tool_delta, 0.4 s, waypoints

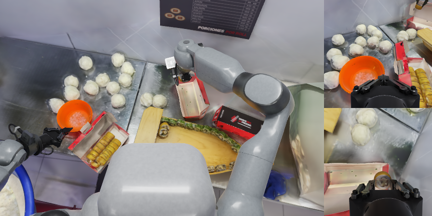R 91 1100 681, 3 96 27, -22 -26 94, 36. L -391 1107 431, 46 64 61, 80 0 -60, 0. Camera 1253, -1 90 43, 100 1 0

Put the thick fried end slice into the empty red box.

R487485567500500499498 L500500500
